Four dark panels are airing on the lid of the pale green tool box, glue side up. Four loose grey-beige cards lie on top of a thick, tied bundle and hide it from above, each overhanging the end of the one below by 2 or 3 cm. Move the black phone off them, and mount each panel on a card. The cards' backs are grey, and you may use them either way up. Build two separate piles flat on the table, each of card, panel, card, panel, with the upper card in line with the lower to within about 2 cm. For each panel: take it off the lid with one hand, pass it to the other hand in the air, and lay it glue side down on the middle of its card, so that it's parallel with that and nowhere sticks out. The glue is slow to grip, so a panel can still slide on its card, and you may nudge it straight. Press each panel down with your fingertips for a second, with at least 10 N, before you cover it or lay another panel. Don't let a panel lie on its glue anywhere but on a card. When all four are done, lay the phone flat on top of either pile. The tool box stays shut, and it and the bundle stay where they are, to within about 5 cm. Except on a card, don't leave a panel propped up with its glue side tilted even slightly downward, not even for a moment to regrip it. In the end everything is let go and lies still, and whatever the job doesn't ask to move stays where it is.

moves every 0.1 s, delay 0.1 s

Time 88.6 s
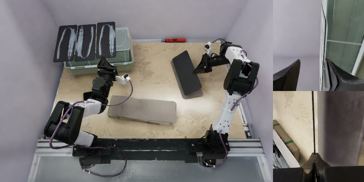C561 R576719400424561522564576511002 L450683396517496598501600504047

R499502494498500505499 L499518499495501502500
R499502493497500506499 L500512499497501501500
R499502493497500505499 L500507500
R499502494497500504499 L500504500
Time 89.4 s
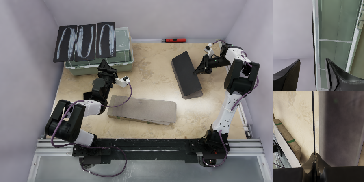C561 R576719399421557522560579510002 L450688395519501598499600499047

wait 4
R501502502
R502504502
R503507503
R503509503
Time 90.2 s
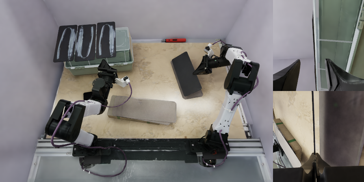C561 R576720399421557521560580510002 L450688395519501598499600500047

R503510503
R503510503
R502507503
R502506503
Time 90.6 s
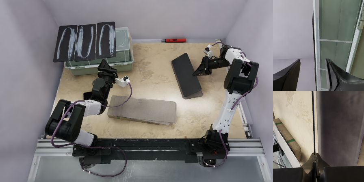C561 R576722398420557521559580508002 L450687395519501598499600500047

R502505502
R501504502
R501504502
R501503502
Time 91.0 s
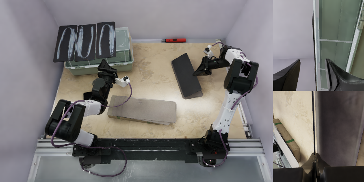C561 R576722399420557521559580509002 L450687395519501598499600500047

R501502502
hold
hold
hold
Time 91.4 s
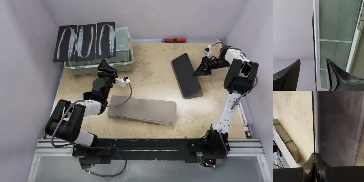C561 R577723399421557522560580510002 L450687395519501598499600500047

hold
hold
R504502500500500500540
R507504501500500500540
R512507502500500500540
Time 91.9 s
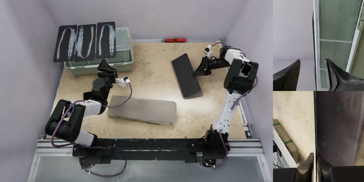C561 R577723399421557522560580510023 L450687395519501598499600500047

R515509503500500500521
R520506506501499499517
R523501506501499499509
R524492504500498497500
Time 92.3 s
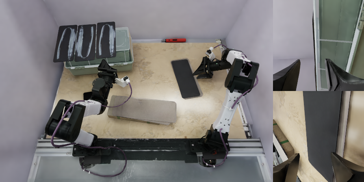C561 R582728400421557522560580509059 L450687395519501598499600500047

R522487499498497496500
R515483495495495485500
R508484491491492474500
R493491485488493460500
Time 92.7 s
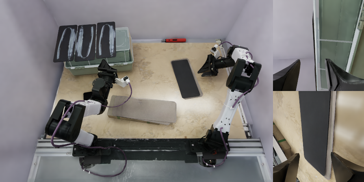C561 R589726402423560522563577510059 L450687395519501598499600500047

R480492482487494450500
R469494478492497444500
R469495478499501442500
R481501479506504448500
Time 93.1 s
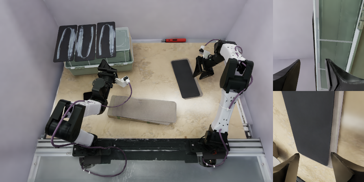C561 R579727394451587503587549511059 L450687395519501598499600500047

R494505485512506455500
R505508495514507465500
R511508503514507472500
R513508513514507481500
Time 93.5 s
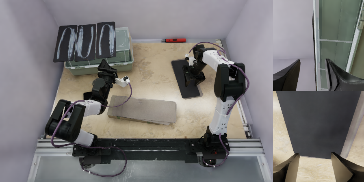C561 R572732384486599503598513515059 L450687395519501598499600500047

R511510516512506486500
R507511515511504491500
R504512514509503493500
R503512508506502494500
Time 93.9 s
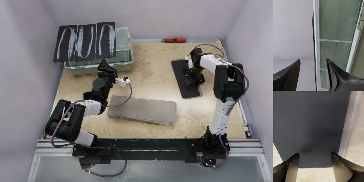C561 R574738385495599509599503512059 L450687395519501598499600500047

R502511503502502494500
R499510506503501496500
R497510509504501498500
R497509509504501498500
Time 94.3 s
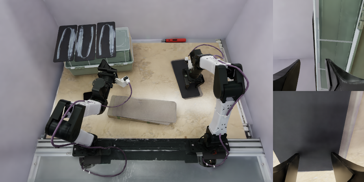C561 R575739385497599510599502512059 L450687395519501598499600500047

R498509509504501498500
R498509509504501498500
R498509509504501498500
R498509509504501498500
R498509509504501498500
R498509509504501498500
R498509509504501498500
R498509509504501498500
R498509509504501498500
R498509509504501498500
R498509509504501498500
R498509509504501498500
R498500506503501499500
R498490504502500499500
R494484506
R490478507501499498500
R481478515502498496500
R474480522504497494500
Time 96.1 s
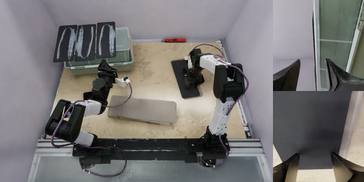C561 R573737386496599510599503513059 L450687395519501598499600500047

R470488523504497493500
R472495519503498492500
R482498515503500492500
R489498513504502492500
